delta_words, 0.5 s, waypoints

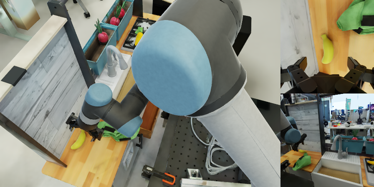R -233 779 317, -39 92 -7, 87 34 -35, 85. Camera 1227, 0 83 55, 100 0 0

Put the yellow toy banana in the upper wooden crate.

R left 7 down 17 near 1 ccw 1 close 39
